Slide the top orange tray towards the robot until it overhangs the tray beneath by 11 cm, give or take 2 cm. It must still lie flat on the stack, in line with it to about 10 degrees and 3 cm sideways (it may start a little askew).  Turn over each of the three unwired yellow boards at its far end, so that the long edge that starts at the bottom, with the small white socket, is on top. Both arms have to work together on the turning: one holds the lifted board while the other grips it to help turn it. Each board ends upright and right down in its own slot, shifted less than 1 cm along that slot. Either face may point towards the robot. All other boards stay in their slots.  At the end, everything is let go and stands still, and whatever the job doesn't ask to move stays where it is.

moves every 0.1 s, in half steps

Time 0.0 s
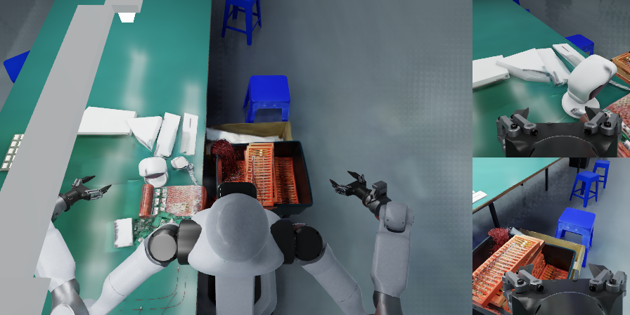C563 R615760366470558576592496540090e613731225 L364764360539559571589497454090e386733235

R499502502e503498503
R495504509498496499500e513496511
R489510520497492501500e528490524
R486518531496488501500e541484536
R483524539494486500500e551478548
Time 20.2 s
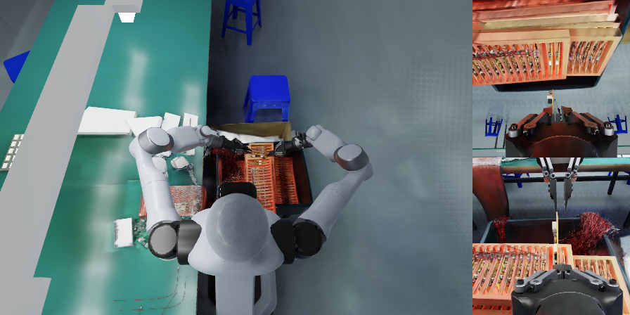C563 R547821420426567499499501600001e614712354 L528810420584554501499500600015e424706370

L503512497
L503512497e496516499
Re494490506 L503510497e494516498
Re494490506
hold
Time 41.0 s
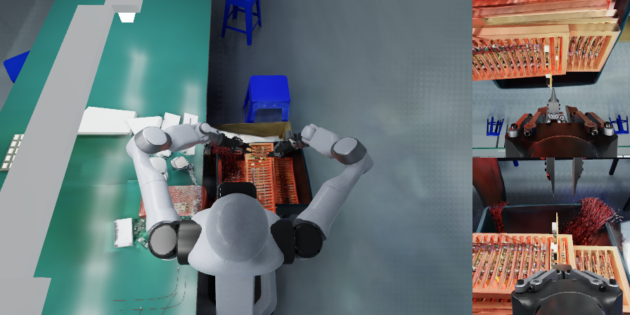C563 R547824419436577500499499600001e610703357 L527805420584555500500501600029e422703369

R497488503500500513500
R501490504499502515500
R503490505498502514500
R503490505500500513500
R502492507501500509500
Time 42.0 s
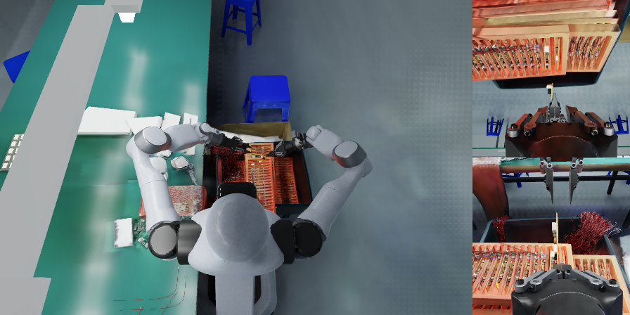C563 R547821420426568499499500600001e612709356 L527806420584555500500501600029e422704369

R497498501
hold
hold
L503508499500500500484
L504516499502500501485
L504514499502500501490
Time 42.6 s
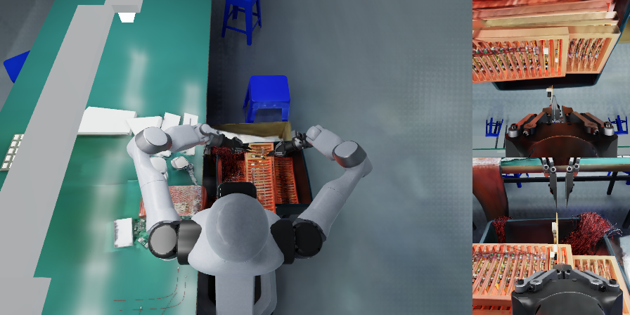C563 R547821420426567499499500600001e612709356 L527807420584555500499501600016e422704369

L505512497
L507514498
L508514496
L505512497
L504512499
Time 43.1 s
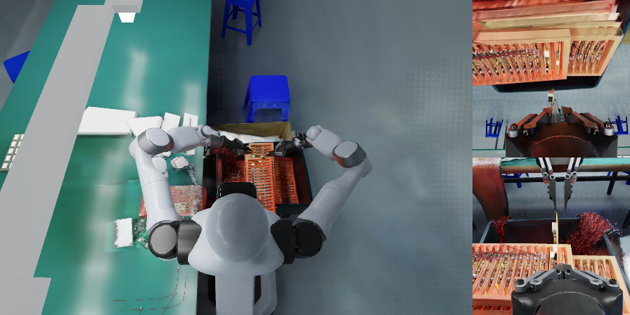C563 R547821420426567499499500600001e612709356 L528810420584555500499501600015e424706369

L504512499
L505510497
L503506499
hold
L500502500500500500485
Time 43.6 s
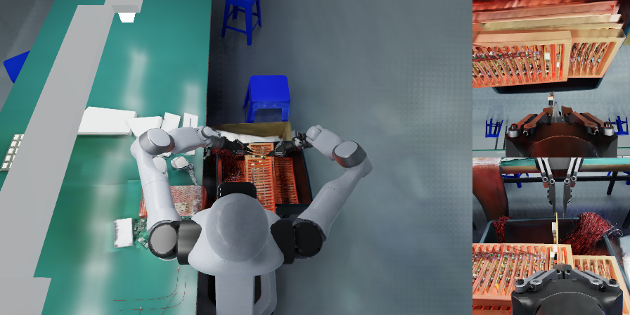C563 R547821420426567499499500600001e612709356 L529812419584555500499501600011e424708370

L502500501500500500485
L502500501500500500493
hold
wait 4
R501500498500500500520
R501500498500500500520
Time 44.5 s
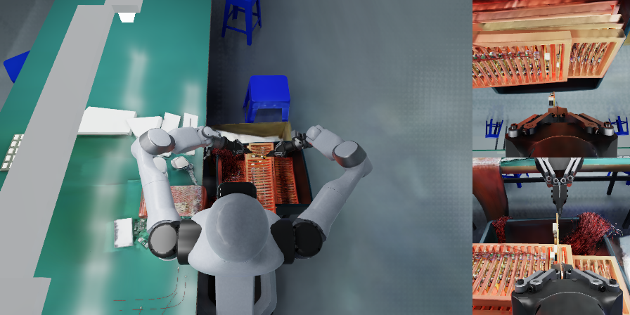C563 R547821420426567499499500600004e612709356 L529812419584555500499501600001e425708370

R500500500500500500515
hold
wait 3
R504498501
R506494500
R508494501
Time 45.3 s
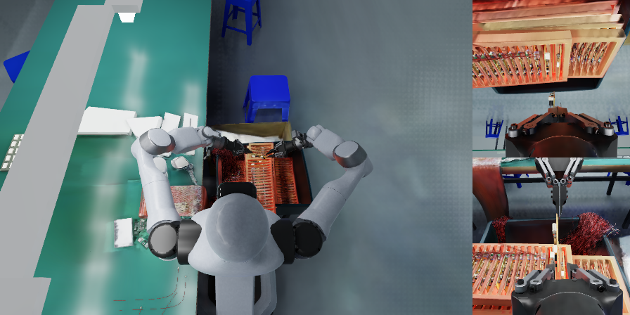C563 R548820420426567499499500600020e612709355 L529812419584555500499501600001e425708370

R508494501 Le490508497
R507496498 Le490508497
R508494501 L500500500484490499500
R506494500 L501502498468480500500
R506494500 L498502499465476499500
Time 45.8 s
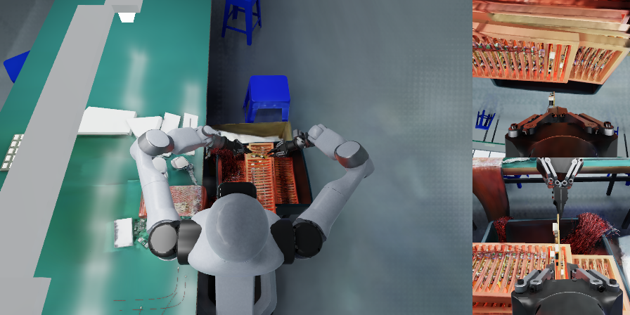C563 R549819420426567499499500600020e613708355 L529812420584555501489515598001e423709369

R509494499 L499500497465476499500
R509494499 L500500494466480500500
R504498499 L502498494444466498500
L501500496420450499500
L501500496415446497500e494506498
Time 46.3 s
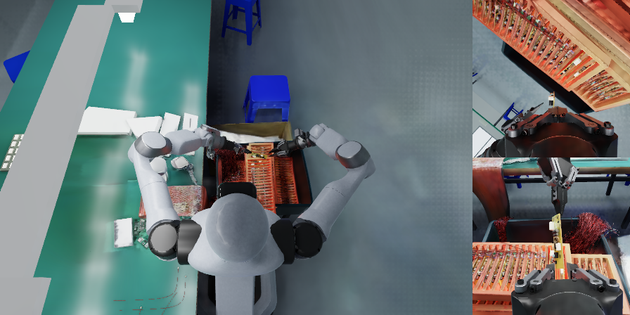C563 R550818420426567499499500600020e613707354 L529812420584554501459563566001e420712368

L503498497415446497500e496502499
L497504495415448502500
L502498494416446500500
L502498494415446497500
L503496490415448497500e504492501
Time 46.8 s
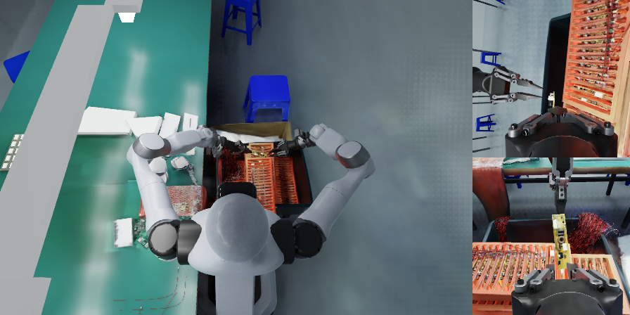C563 R550818420426567499499500600020e613707354 L529812420584554502448582475001e419713367

L500498494415448497500e507488504
L500498494412446499500
Re506508496 L502498492408442499500
Re506508496 L503496490404440498500
L505492491404440496500
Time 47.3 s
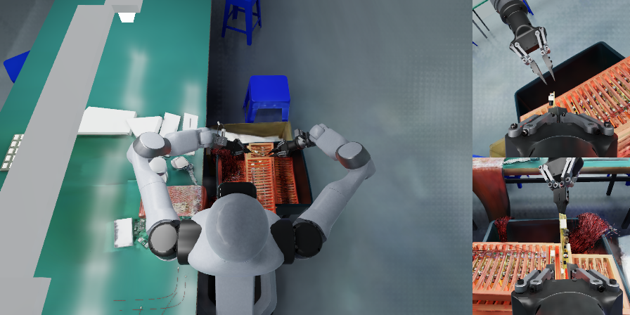C563 R550818420426567499499500600020e614708354 L528813420583555502483530406001e419712368

L504494493407442495500
L504494493451470496500
L503494499492494498500
L502494501
L504494501
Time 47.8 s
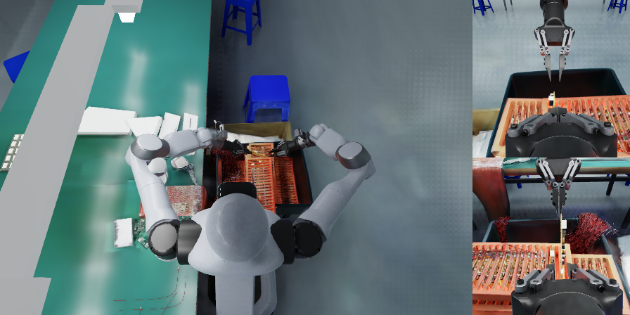C563 R550818420426567499499500600020e614708354 L528813419584555502502499400001e417715367

L504494501
L504494501
hold
hold
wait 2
R494506500499500502493
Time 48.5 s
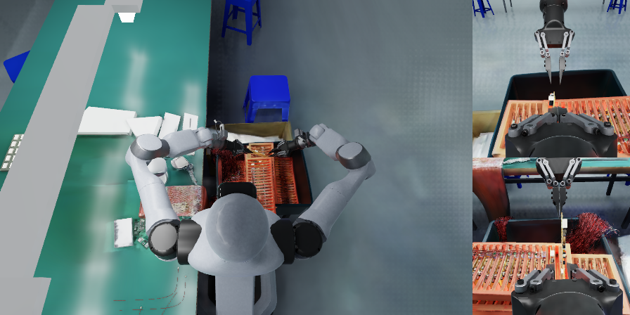C563 R550818420426567499499500600019e614709354 L529812419584554502502500400001e417715367

R489514501499500504493
R487518500501500504495
R487518500
R487516502501500504500 Le511488506
R485516501 Le513486506
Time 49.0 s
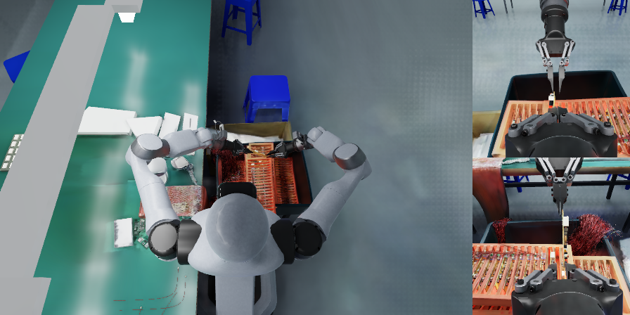C563 R547822420424565499499500600014e613712355 L529812419584554502502500400002e417714367

R493510502
R497502503
R499498504500500500487
R497498501500500500487
R497498501500500500494
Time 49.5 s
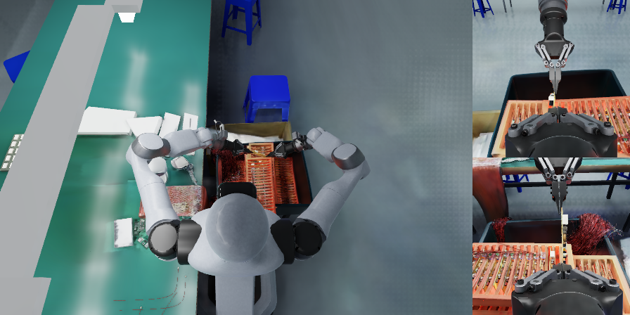C563 R547823420424565499499500600002e612713355 L529812419584554502502500400002e418713367

hold
hold
hold
L500500500500500500529
L500500500500500500530
L500500500500500500522
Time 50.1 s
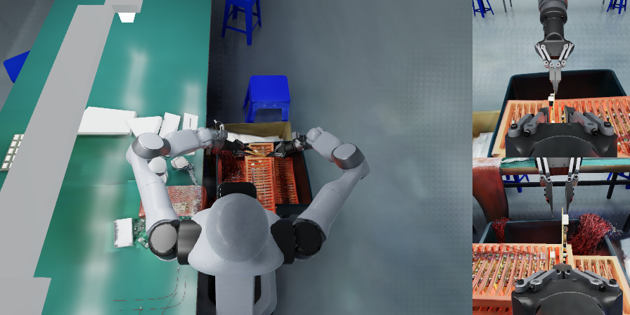C563 R547823420424565499499501600001e612713356 L529812419584554502502500400027e418713367

L500500500500500500506
hold
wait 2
R502508501
R500516500
R498520499
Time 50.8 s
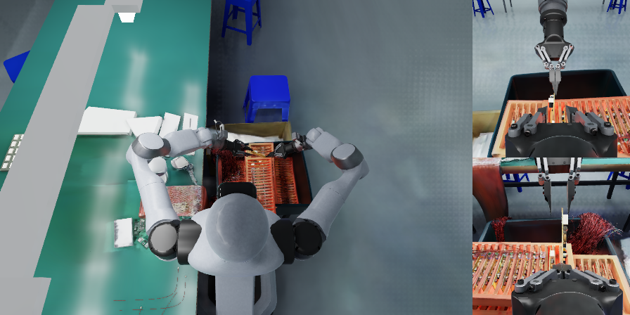C563 R546825420424565499499500600001e611714356 L529812419584554502502500400030e418713367

R501518498499500496500 L497496501
R504516499501500492500 L496490501
R505514497501500492500 L494488500
R503510497500502494500 L494492500e504484501
R505510497500502494500 L496494501e508484502
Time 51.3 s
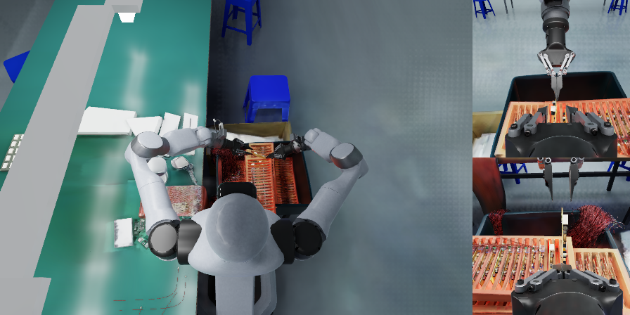C563 R547828420427569500500500600001e610713357 L528810420584554502502500400030e418711367

R505510497501500492500 L496496499
R507510498499500491500 L497494497
R505508497499500491500 L497494497
R505510497501500492500 L494494498
R503508497 L494496498
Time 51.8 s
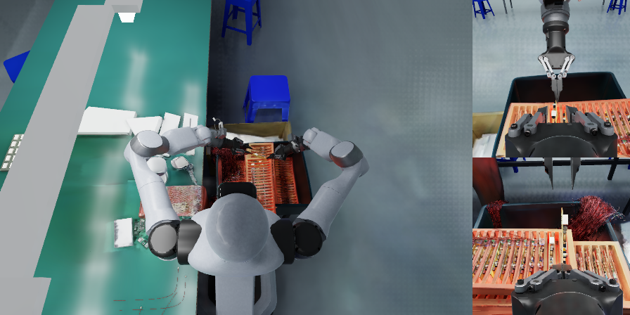C563 R549830420432573500500500600002e610711357 L528808420584554502502501400030e418709367

R504508495500500494500 L496496499
R507510498499502491500e491482508 L496494499
R503508497499502491500e489482509 L494494500
R506510496501500492500 L494494500
R506510496501500492500 L496494499
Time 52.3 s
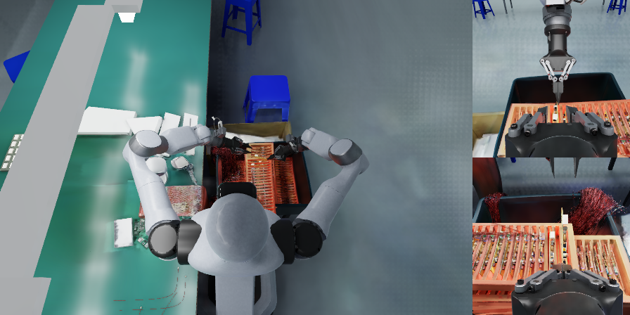C563 R550832419437577501501499600002e609708358 L527807420584554502502500400030e417708367

R505508497500500494499 L496494499
L496498499535526501500
L498500499573550501500
L498502499586556501500
L496502499585554503500
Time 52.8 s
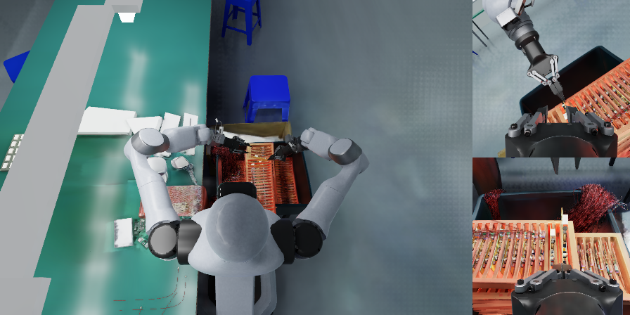C563 R550833419439579501501499600002e608707358 L527806420584554501469550419030e419705368

L497502497583554502500
L501500496583556502500e490512497
L501502496548532501500e487516496
L501498503516510497500
hold
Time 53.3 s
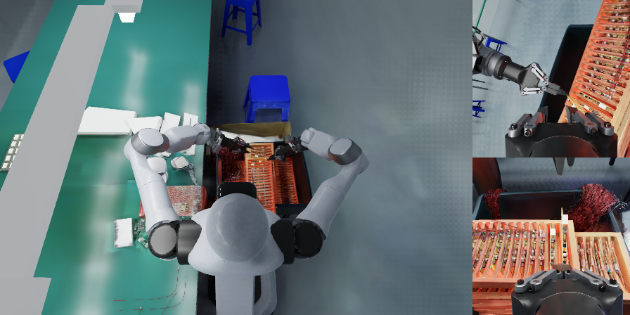C563 R550833419439579501501499600002e608707358 L527806420584554501450578461030e419705368

hold
hold
hold
R500506500 L498502499537524502500
R500512500 L500500500573548501500
R500510500 L502496501549532499500
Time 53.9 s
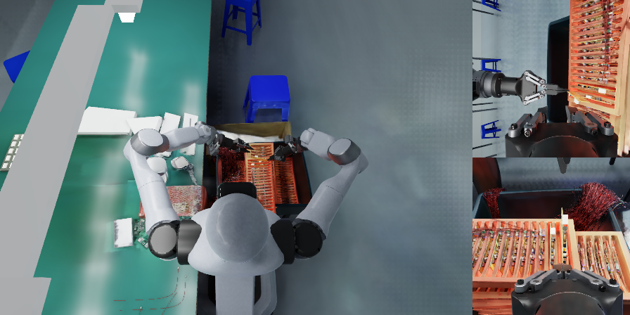C563 R550834419439579501501500600002e608708359 L527806420584555500446584495030e419706368

R500510500 L502498501551532500500
R500510500 L499500502578550500500
R499508496499500497500 L501498498582554500500
R498504493499500496500 L500500500573548501500
R498500493 L500500500550532502500
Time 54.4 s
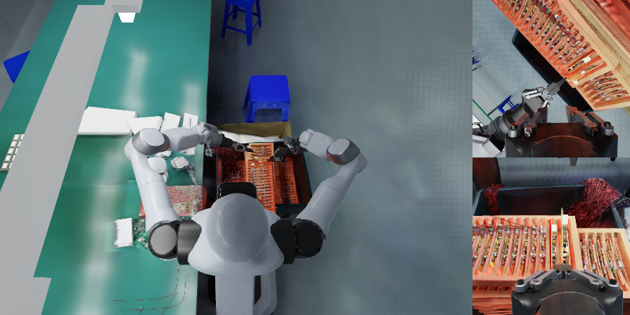C563 R550836418440580501501500600002e607708359 L527806420584554500457566562030e420705368

R497498495500500494499 L499500502556536502500
R499500497500500487500 L500500500578552500500
R495504496499500483499 L501500498577550502500e529476509
R493506496498500480499 L497500501569544502500e527474507
R493504496499498483499 L499500497554536503500
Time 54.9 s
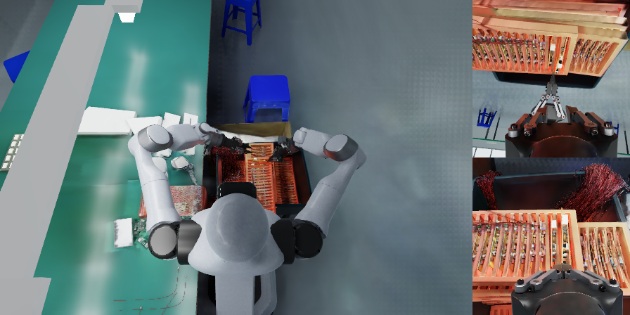C563 R550837418452588501501500600002e604703361 L527806420584554501495507600030e425701369

R493506496499498483499 L497502501525516502500
R495508496499500479499 L499500502506504500500
R493506496501498479499
R492504498499498477499 Le486512498
R496506499498500474499 Le482514496
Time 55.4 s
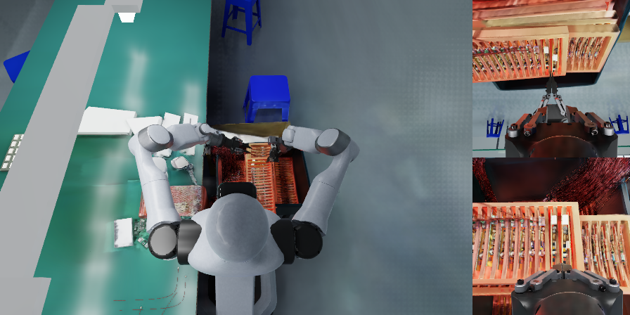C563 R550839418472596501501500600002e596698365 L527806420584555500500500600030e425701370

R492504499499500477499
R496504501500500481499
R496502501501498492499
hold
hold
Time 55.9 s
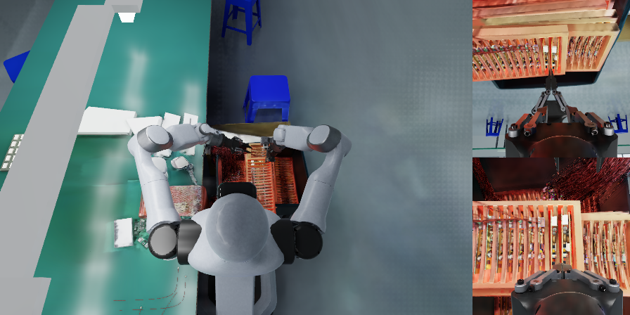C563 R548839418482598501500500600002e590696368 L527806420584554500499500600030e424701369

hold
hold
hold
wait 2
R500500500500500500514
R500500500501500498507
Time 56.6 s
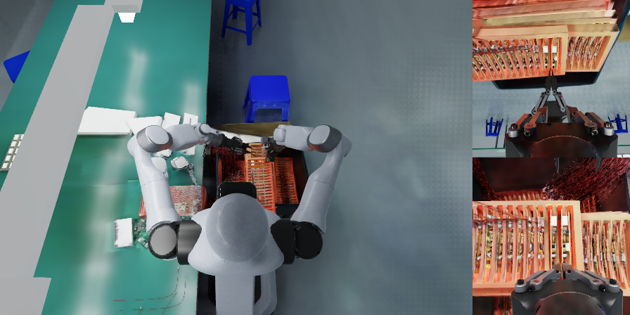C563 R549839418482598501501499600003e590696367 L527806420584554501499500600030e424702369

hold
R499500496
hold
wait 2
R500490500
R500478500
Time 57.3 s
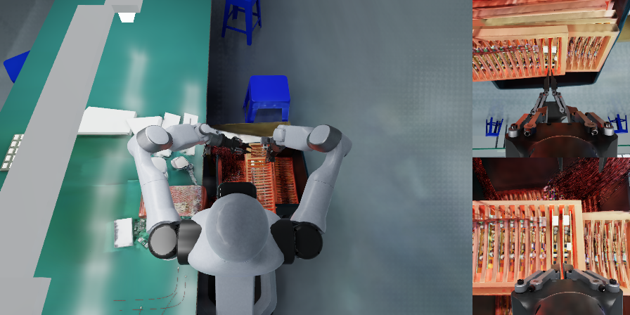C563 R549838418483598500500500600006e590695367 L527806420584554501499500600030e424702369

R499480508
R500492513
R500498513504502501500
R498498514
R497498510504500501500
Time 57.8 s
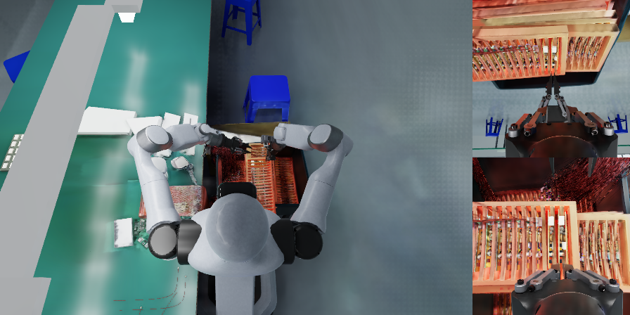C563 R549836420483598502501498600006e590694367 L527806420584554501499500600030e424702369

R496498511
R495498509
R496498511
R496500513504500501500
R496500513
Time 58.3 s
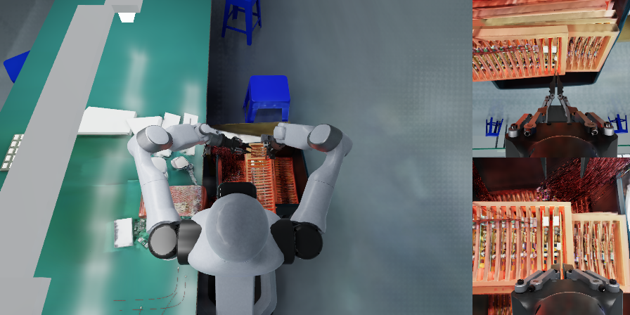C563 R549837422483598504501496600006e590694367 L527806420584554501499500600030e424702369

R496500511504500501500
R496500511
R495500509
R496498505
R497498503
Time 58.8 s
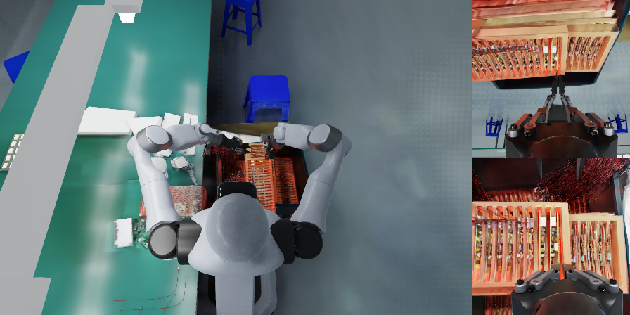C563 R548837423482598505501495600006e589695367 L527806420584554501499500600030e424702369

R497498503
R497498503
R499498504
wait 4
R500504500
R498506499
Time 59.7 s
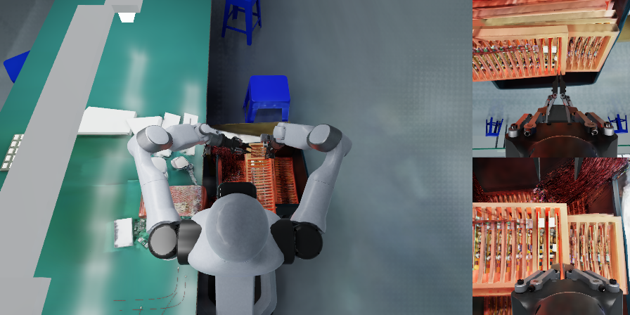C563 R548837424482598506501494600006e589695367 L527806420584554501499500600030e424702369

R498510499
R498510499
R500508500
R500508500
R499510502
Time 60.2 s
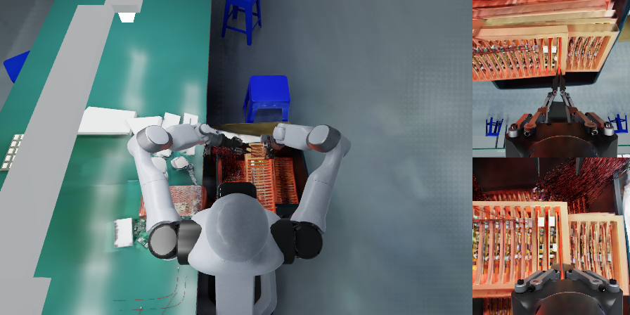C563 R548839424482598505501495600006e589696368 L527806420584554501499500600030e424702369

R500510500
R500506500
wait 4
R500504500
R500504500
R500504500500498500496
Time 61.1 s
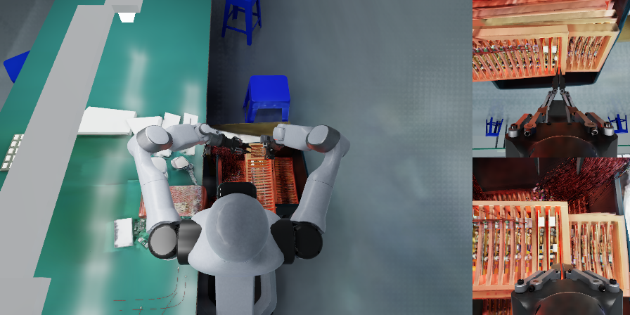C563 R548839424482598506501494600003e589697368 L527806420584554501499500600030e424702369

hold
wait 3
R501492498
R501480498
R501472498499500502500
R501470498501500504500
